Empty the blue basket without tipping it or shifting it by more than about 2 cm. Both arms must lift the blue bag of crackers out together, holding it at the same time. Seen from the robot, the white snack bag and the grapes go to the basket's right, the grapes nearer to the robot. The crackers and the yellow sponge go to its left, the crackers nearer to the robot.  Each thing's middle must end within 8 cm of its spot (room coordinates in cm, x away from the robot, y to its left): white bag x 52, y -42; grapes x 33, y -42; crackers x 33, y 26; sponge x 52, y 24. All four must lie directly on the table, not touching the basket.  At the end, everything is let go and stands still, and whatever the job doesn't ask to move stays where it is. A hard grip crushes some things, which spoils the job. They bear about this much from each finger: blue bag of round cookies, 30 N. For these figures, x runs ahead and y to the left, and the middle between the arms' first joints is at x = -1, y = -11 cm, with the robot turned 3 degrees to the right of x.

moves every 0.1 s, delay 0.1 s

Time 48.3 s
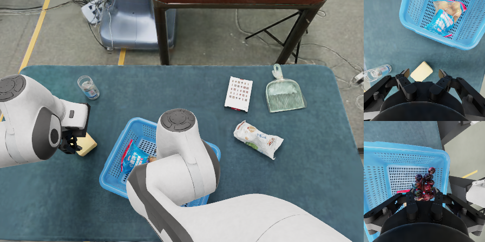C567 R492683271493597478465477409048e545552202 L419681310502600506503506400084e429552209

R562466492 L528491482495451499500
R578483491 L528492482495451499500
R588493489 L528493482495451499500
R592497488 L528494482494451499500
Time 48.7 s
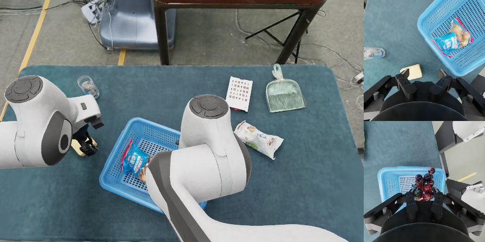C567 R509673272493597478465477409048e548550189 L428679306500600504551503414084e430551205

R594498487 L528495482494451499500
R593497488 L527496483494451499500
R592496488 L527497483493451499500
R590497488 L528499483493451499500
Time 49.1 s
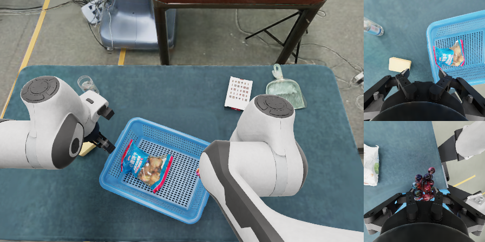C567 R537673272492597478464476410048e551549185 L436678302500600500586500449084e431551203

R588498488 L529499483493451498500
R577507489 L531501483493451498500
R566517489 L532501483493450497500
R546537491499497501490 L532502483493450497500
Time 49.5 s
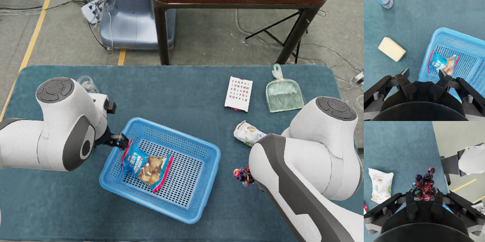C567 R564674271492597478464477410048e554549185 L444679298502600496600498496084e432550202

R532555494 L532502483493450497500
R517572495499497501490 L532502482493451497500
R508581496498497501460 L532502482493451497500
R504573496498498501460 L530501484493454497500
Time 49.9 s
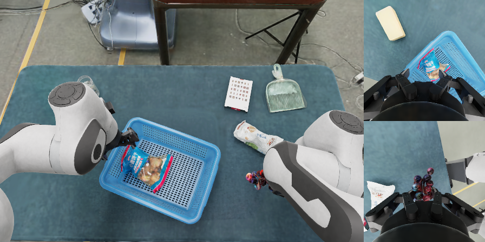C567 R574688270493597479464477409041e558550194 L452680294506600493589498545084e433550202

R503562497498498502460 L528501485494457497500
R502544498 L522500489495466497500
R502531500 L517500492497474498500
R503516502 L511499495498484498500
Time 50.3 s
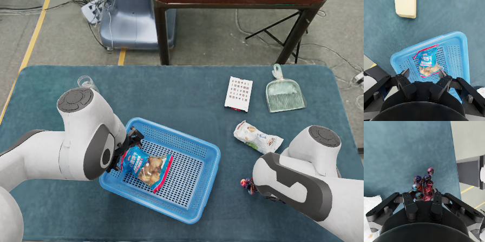C567 R574706268492597477464476410041e562554210 L459681291510599491565500576084e434550201

R503507503 L508499497499491498500
R502502502 L506498498500495498500
R502500501 L506498499500497498500
R502500500 L505498499
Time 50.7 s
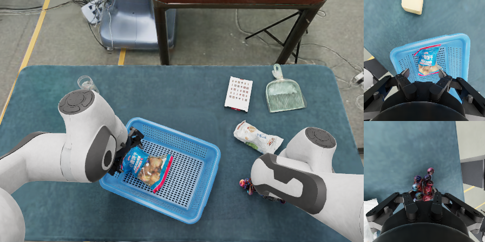C567 R574709269492597477465475410041e563556214 L460681290511599491558501582084e434550201

L506498499
L504499499
L502499499
R497500500 L500500500
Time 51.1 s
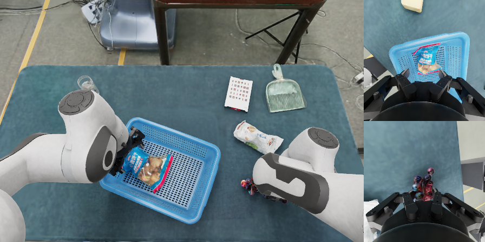C567 R575709269492597477466475409041e563556213 L462681289513599491556500583084e434550200

R497500500
R497500500
hold
hold
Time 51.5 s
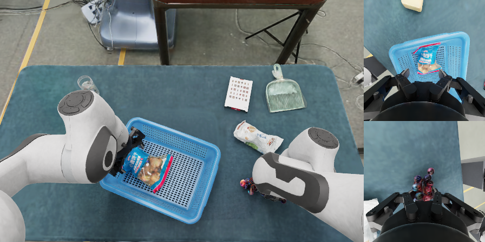C567 R574709269491597477466475409041e563556213 L462681289513599491556500583084e434550200

hold
hold
hold
R500500499500500500540
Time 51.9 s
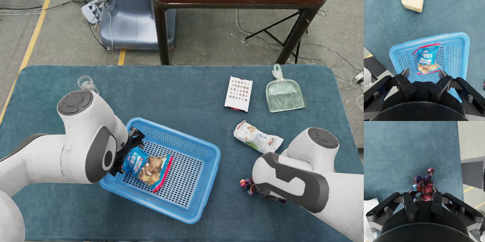C567 R574709269491597477466475409040e563556213 L462681289513599491556500583084e434550200

R500500499500500500540
R500500499500500500540
R500500499500500500538
R500500499500500500530
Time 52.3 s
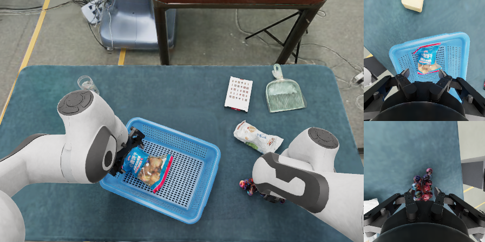C567 R574709269491597477466475409060e563556213 L462681289513599491556500583084e434550200

R500500499500500500521
R500500499500500500513
hold
hold
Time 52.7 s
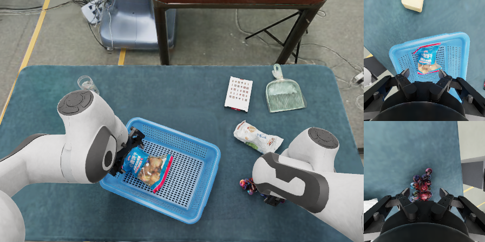C567 R574709269491597477466475409085e563556213 L462681289513599491556500583084e434550200

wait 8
R501489501
R501478501
R500457500
R500438499
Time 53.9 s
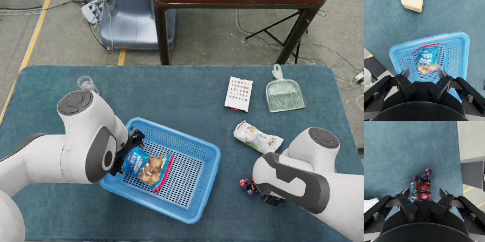C567 R574707269491597477466475409085e562555211 L462681289513599491556500583084e434550200

R499422499
R498414499
R489425499502500500500
R479440498503501502500
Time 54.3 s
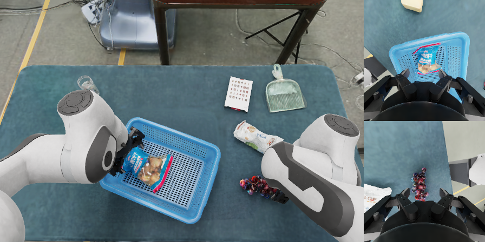C567 R574689270491597477467475409085e559551197 L462681289513599491556500583084e434550200

R456462498505501505500
R438479498506502508500
R422490497508501510500
R415495497509501511500
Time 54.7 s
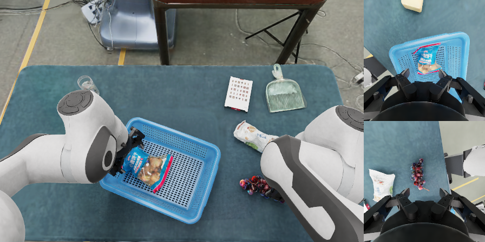C567 R562677272484597483467479408085e555549184 L462681289513599491556500583084e434550200

R413496499511502511500
R413496500512502511500
R414496501512503511500
R414496502512503511500
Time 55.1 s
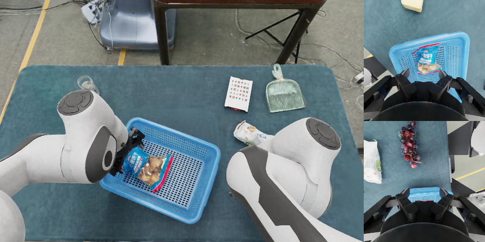C567 R536676273471596493467484407085e553549179 L462681289513599491556500583084e434550200

R415498505512502512500
R415500508512502512500
R415505513511501512500
R415510517511501511500
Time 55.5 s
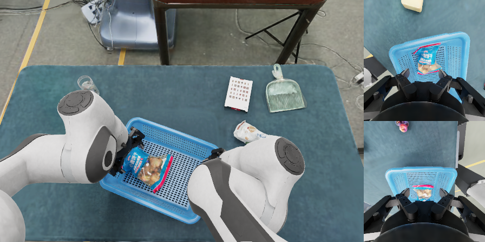C567 R510675275458591507466492406085e552549179 L462681289513599491556500583084e434550200

R419514521510501511500
R421516526509501510500
R436515525506500508500
R449514523504500506500
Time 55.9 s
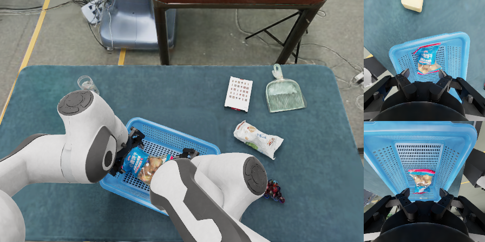C567 R486678279448583519464499407085e547550190 L462681289513599491556500583084e434550200

R467510519502500503500
R479506514
R486502509
R488499505
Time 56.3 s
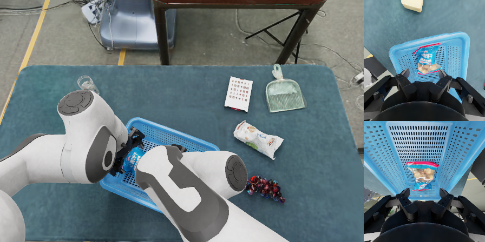C567 R480681283446582521464499407085e544551198 L462681289513599491556500583084e434550200

R489498503
R491499502
R494500501
R497502501
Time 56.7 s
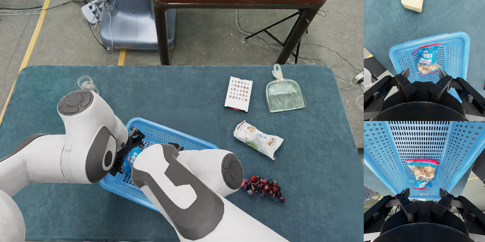C567 R478680284445581521464500407085e543552198 L462681289513599491556500583084e434550200

hold
hold
hold
hold
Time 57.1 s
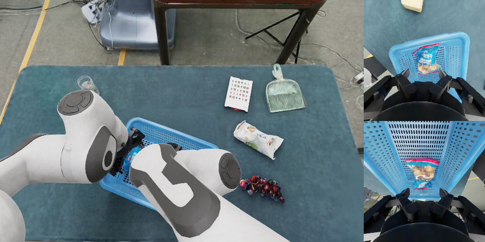C567 R477681284446581521464500407085e542552199 L462681290513599491556500583084e434550200

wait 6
R498508501500499501500 L501509504500497500500
R497517503500498501500 L502518509500494500500
R497533504 L502535510500492500500
R497546504500497500500 L502548510499489500500
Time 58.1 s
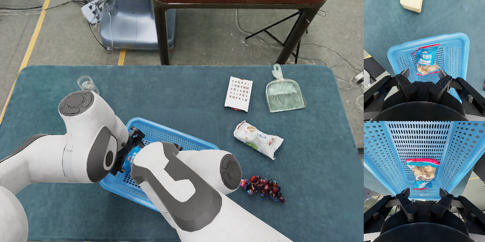C567 R477682284445581521464500407085e542553201 L461683291513599492555499583084e435551203

R498551503 L502553506498491500500
R500551503 L502553502498493500500
R500543504 L503544500499495500500
R500534505 L504534500499497500500
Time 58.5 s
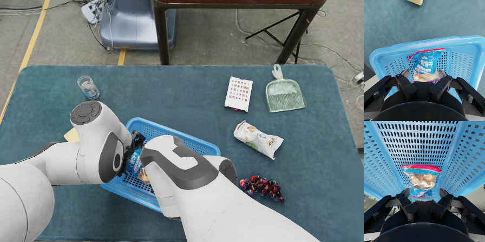C567 R477695283444581520466500406085e538556211 L461697292513599492550500587084e437554214

R498527505 L506526501
R498523505 L507522502
R498522504 L507521502
R498523503 L506522501
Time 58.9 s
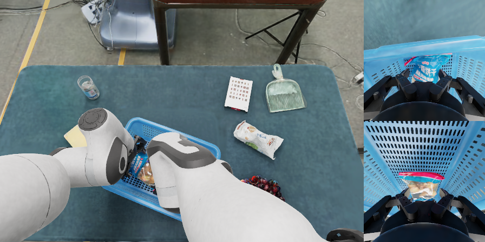C567 R478703284445581520467500406085e535560218 L460706292512599492548501587084e438557222

R498522502 L502520501
R497521502 L499517501
R496515502 L499510501
R496509502 L500504502
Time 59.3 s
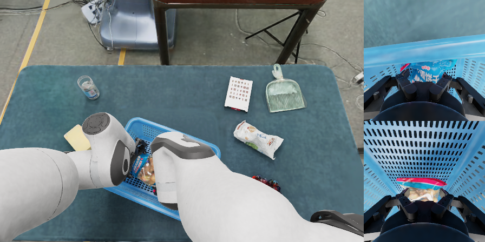C567 R478709284445581520466500406085e533563222 L460712291512599491549501587084e439560227

R496504502 L501501502
R497501502 L502499502
R497501502 L502499501
R498501502 L502500501
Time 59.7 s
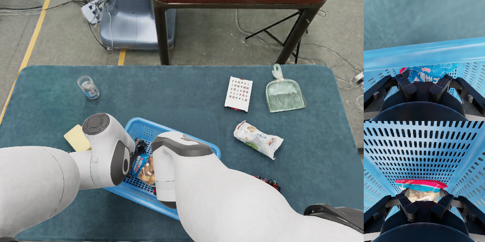C567 R478710284445581520467501406085e532564224 L460713292513599491549501587084e439560228

R498501501
R498501500
hold
hold
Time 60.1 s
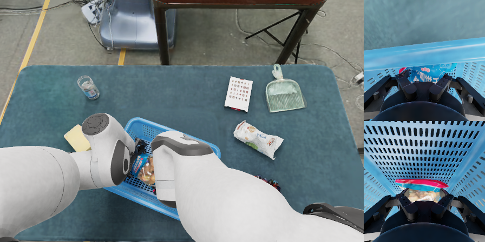C567 R477710284445581520467500406085e532564224 L460713292513599492548501588084e439560228

hold
hold
hold
hold
R500500500500500500483 L500500500500500500487
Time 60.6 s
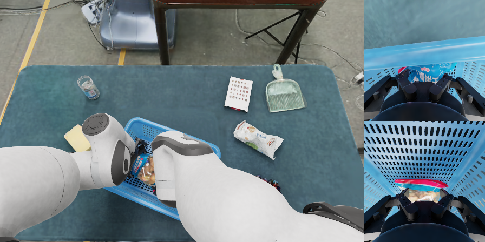C567 R477711284445581520467500406085e532565224 L460713292513599492548501588084e439560228

R500500500500500500483 L500500500500500500487
R500500500500500500486 L500500500500500500490
R500500500500500500495
hold
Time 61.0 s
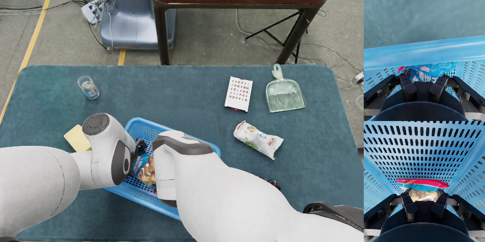C567 R477711285445581520466500406068e532565224 L460713292513599492548500588071e439560228

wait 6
R498500500 L501500498
R496500500 L503500498
R493500502 L506500497
R490500503 L509500496
R489500503 L511500495
R489500503 L512500494
R491492502 L512492494
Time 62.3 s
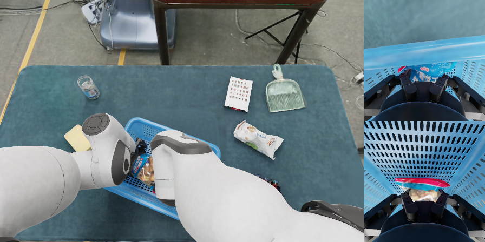C567 R476711285444581520467500406068e532565225 L460713292513599492548500588072e439560228

R492483501 L512484494
R494468501 L512469494
R495453501 L511454494
R495435501 L511434494
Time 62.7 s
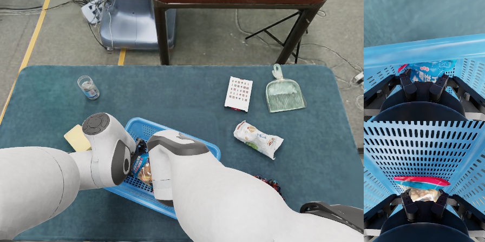C567 R475709286445581519467500406068e532564223 L461711292514599492549500587072e438559226

R496421499 L510420493
R497415497 L510414491
R498414495 L510413489
R499427494 L510427488
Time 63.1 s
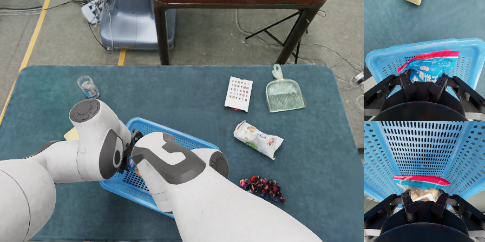C567 R474692287445582519468500405068e537557212 L461693294515599493550499587072e436554213

R499441493 L510442487
R499461493 L509463487499498501500
R499477494 L509479488498497502500
R498486495 L508489489498497502500
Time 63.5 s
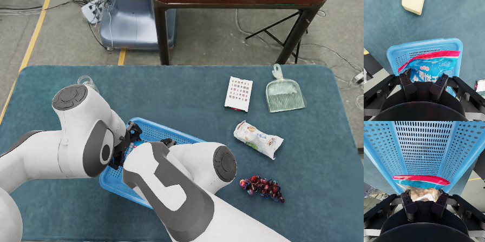C567 R474677287445581521467502406068e543552199 L461678293515599494550498587072e434550201

R498491496 L507493490498497502500
R498491497 L507493491498498502500
R498491498 L508493492498498502500
R498491498 L508493493
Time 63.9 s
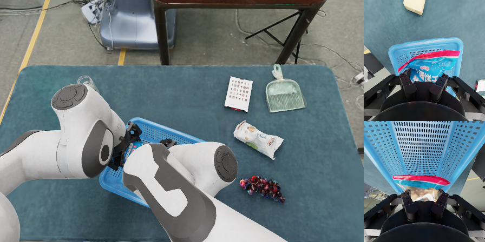C567 R475676286445581520467501406068e543552198 L461678293515599493549499587072e434550200

R497491499 L507493494
R496493500 L506494495
R495494501 L504496496
R495496501 L504498497
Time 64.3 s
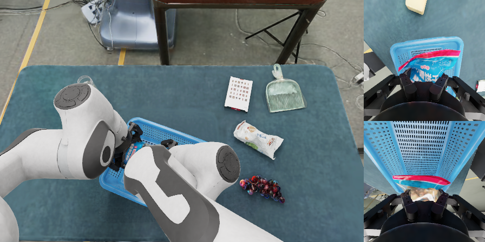C567 R475675285445581520467500406068e544551196 L462676292513599493549500587072e434550198

R495497502 L504498497
R495497502 L504499497
R495497502 L504499497
R495497502 L504499497
R495497502 L504499497
R495497502 L504499497
R495497502 L504499497
R495497502 L504499497
R495497502 L504499497
R485497499 L494499494
R475497496 L484499492
R455497491 L464499486
R438498488 L447499483501499499500
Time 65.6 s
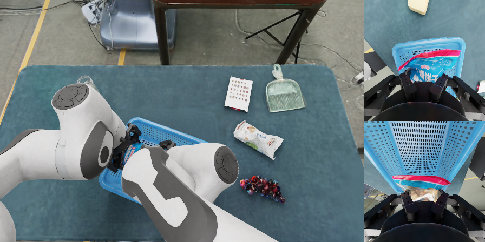C567 R472674283445581519467499406068e543551196 L459676290513599491548501588072e433550197

R424500486 L433499481
R416503484501500500500 L425499479502500499500
R414506484 L422499479
R415509485 L423499479502500499500
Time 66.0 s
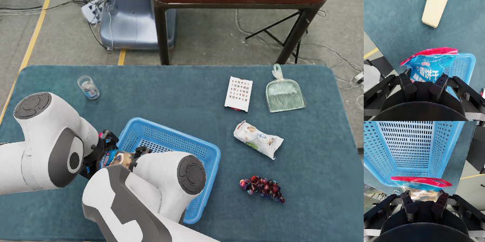C567 R454672278444581519468500405068e539553198 L442677285513599491546502589072e430549192

R417510486500500500500 L424499480
R418512486 L425499480
R418512487 L425499480
R418513487501500499500 L425499480502501500500
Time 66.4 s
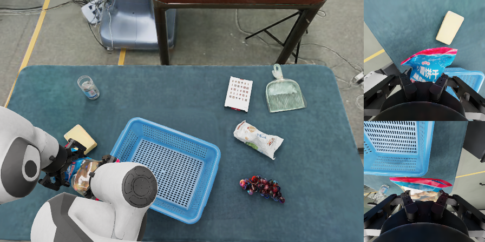C567 R431672272444581517469499405068e530556204 L419677279514599491545502589072e427549187

R425518489 L432505482
R432524491 L439510484
R447538496 L455524489
R459551500 L467537494
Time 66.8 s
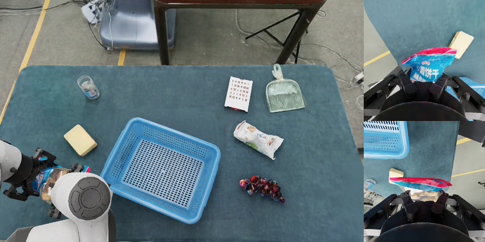C567 R411673266444581516470498405068e520561207 L399678273514599492544501590072e425549186

R473566506 L481554499
R482577508 L490565502
R488581509 L496570502
R491581510 L498571503
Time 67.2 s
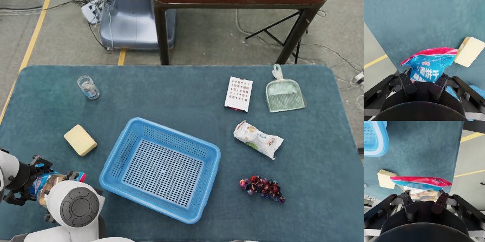C567 R405687264445582517470499405068e512570214 L392691271513599493544501590072e423550197

R491570510 L498561503
R491559510 L498550503
R490546510 L498538504
R491537511503500501500 L499529504
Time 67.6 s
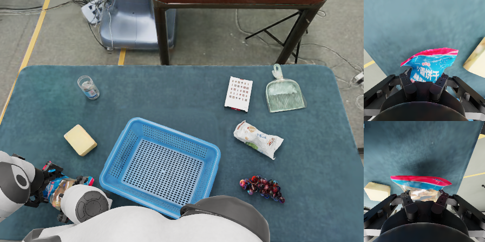C567 R405704264445582516469498405068e508581226 L392708271513599493544501590072e421554214

R495527509503500501500 L496519505
R500519507503500501500 L493512505
R500514506503500501500 L493507504
R500512505503500501500 L493506503
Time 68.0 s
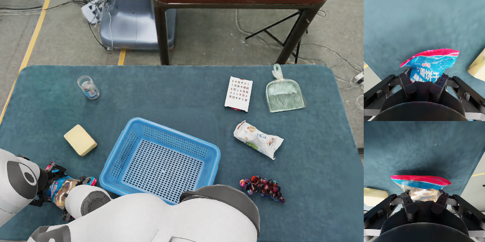C567 R405709265444582516469497405068e508586231 L392712272513599492545501589072e420557220

R500512504503500500500 L494506502
R500512504503500500500 L494506501
R501512504503499499500 L494506501
R501512504503499499500 L495506501
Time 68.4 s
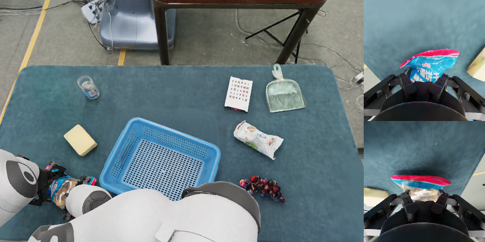C567 R405709265444581516469497405068e508587233 L392712272514599493545500589072e420557221

R501511504503499499500 L495505500
R501509503 L496504499
R502507503 L497502499
R502505502 L498501498
